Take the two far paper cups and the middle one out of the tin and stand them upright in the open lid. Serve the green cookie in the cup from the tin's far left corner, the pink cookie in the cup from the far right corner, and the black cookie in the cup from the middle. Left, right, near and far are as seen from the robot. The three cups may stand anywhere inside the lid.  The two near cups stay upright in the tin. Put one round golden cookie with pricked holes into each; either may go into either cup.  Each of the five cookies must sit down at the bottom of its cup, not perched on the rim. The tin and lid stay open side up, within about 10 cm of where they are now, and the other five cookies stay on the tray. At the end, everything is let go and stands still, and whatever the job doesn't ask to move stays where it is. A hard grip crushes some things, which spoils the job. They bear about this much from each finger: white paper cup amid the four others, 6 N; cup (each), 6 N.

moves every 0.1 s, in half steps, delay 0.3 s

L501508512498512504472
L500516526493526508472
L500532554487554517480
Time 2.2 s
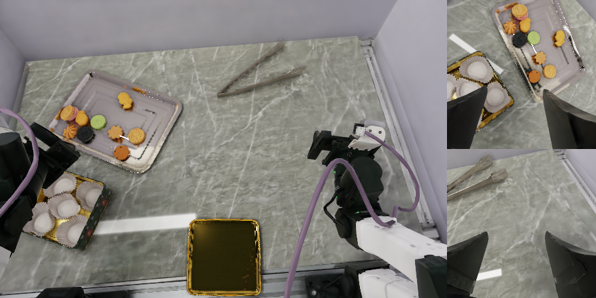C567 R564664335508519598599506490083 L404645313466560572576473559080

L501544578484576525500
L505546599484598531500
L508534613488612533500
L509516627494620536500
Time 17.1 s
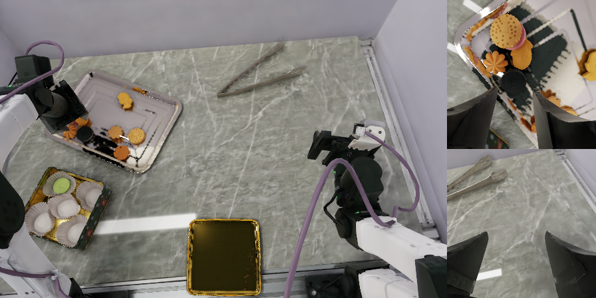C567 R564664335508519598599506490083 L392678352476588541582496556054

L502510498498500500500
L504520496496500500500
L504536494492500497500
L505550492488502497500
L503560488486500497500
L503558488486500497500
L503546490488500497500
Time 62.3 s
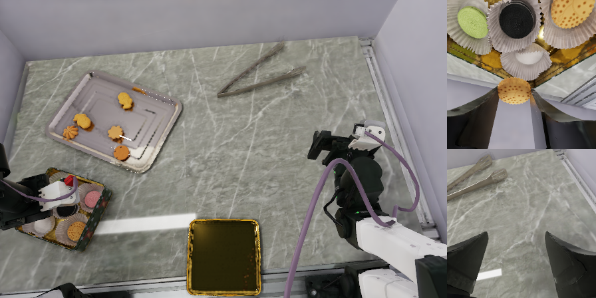C567 R564664335508519598599506490083 L380673288494600507528508404046

L500514494494498496490
L501528488488496493490
L503544484481496489490
L507558480475498486490
L509554483475498486490
L509544485481500491490
L507532488484500493490
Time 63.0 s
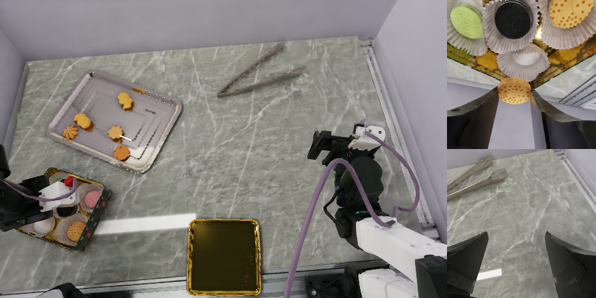C567 R564664335508519598599506490083 L380678286498600499530500405046

L507530488486500493490
L507530488485500491490
L507530488485500491490
L503530492485498491490
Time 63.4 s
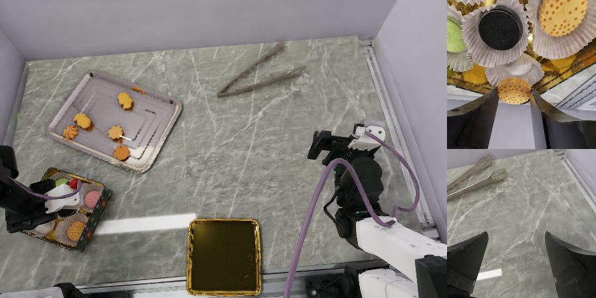C567 R564664335508519598599506490083 L380681285501600494530494405046

L500528498486498493490
L498520500490498495490
L498510504494500498490
L499504508
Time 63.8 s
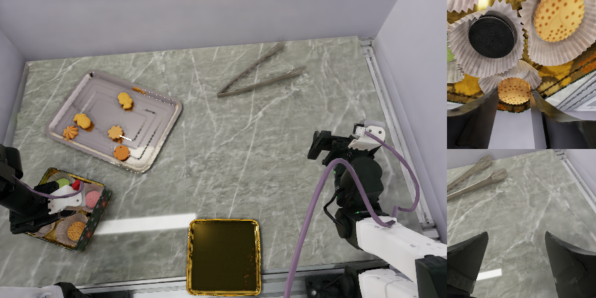C567 R564664335508519598599506490083 L381686283504599487530486406046

L499504510
L499504510
L499504510
L499504510
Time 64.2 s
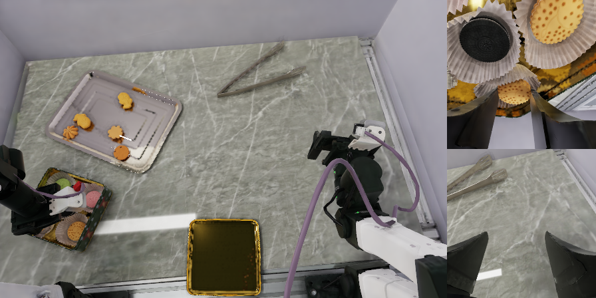C567 R564664335508519598599506490083 L380686282504599485530485406046

L499504510
L499504508
L499504508
L499504508
L499504508
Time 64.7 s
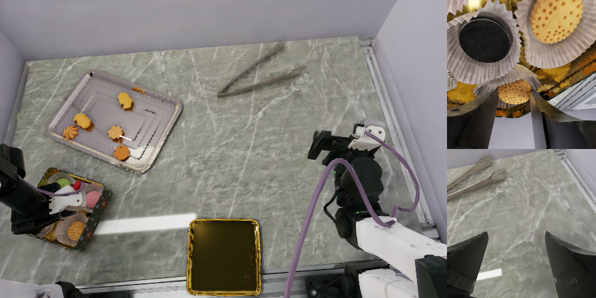C567 R564664335508519598599506490083 L380686283505599483530483406046

L502502506
L502502506
L502502504
L502502504
L502502504
L502502504
L500502504
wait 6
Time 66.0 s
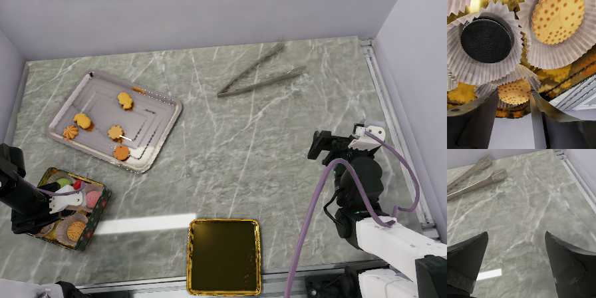C567 R564664335508519598599506490083 L380686283505599484530483406046

hold
hold
L502500500500500498514
L502500500500500498506
L502488496504500500506
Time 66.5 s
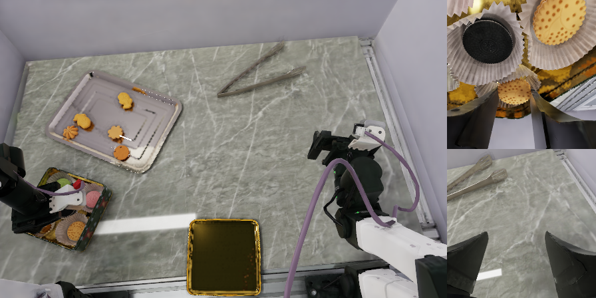C567 R564664335508519598599506490083 L380686283505599485530484406046

L503470480504500506500
L504442472511500513500
L504420470523500518500
L508414472533474514500
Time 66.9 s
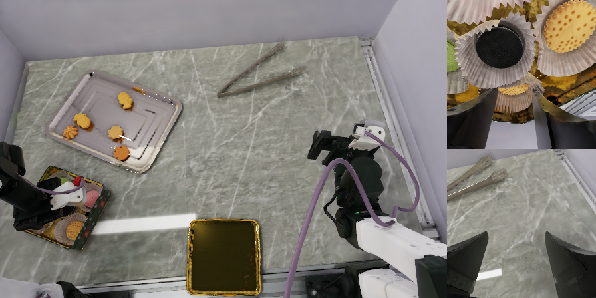C567 R564664335508519598599506490083 L380688287506599490530489405052

L510424477540448509500
L513454479538420495466
L515478481535402484466
L517494485536392476475
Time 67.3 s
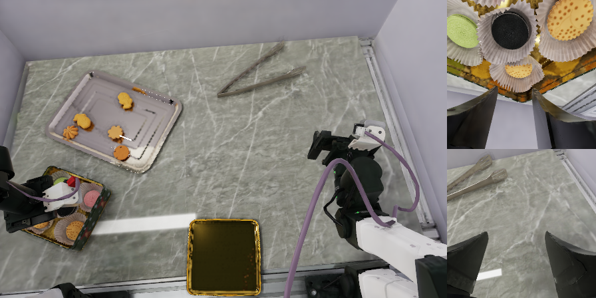C567 R564664335508519598599506490083 L380675288497599512535512407052

L517498489538386472500
L517498491540384471500
L514494495542382471500
L514496499542382471500
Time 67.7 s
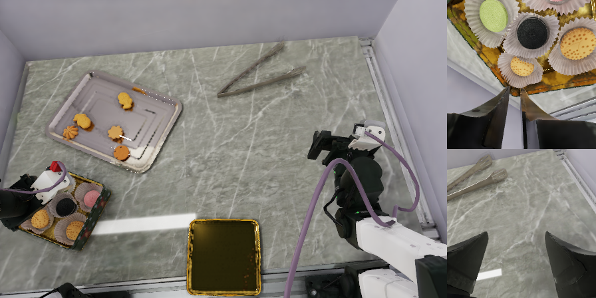C567 R564664335508519598599506490083 L382673288496595530572523434019

L512498503542380469500
L510500503544378469500
L506498504544378469500
L502498504544376471500
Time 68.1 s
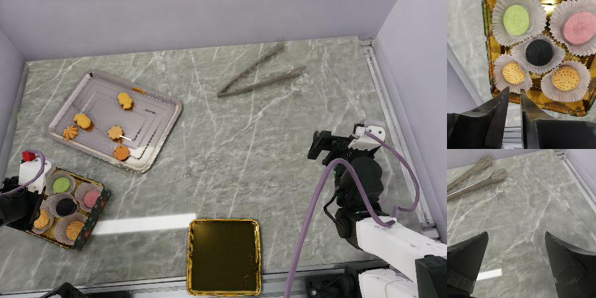C567 R564664335508519598599506490083 L385674289488587547598519489019

L498496506544376473500
L496496506542384475500
L494496504538390478500
L488494501531408484500
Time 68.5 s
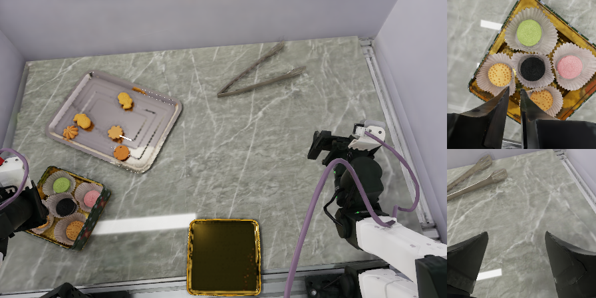C567 R564664335508519598599506490083 L387675291475580554591500542019

L486494499527422490500
L482494493516444495500
L483494489510460501500
L483494489506472502500
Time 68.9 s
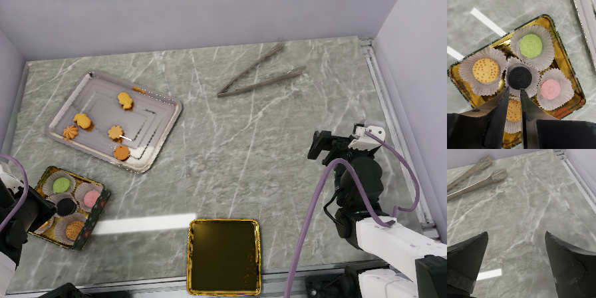C567 R564664335508519598599506490083 L388675293464577553571485568019

L485496487504480506500
L487496487502484506500
L487498485500486506500
L489498487500488506500
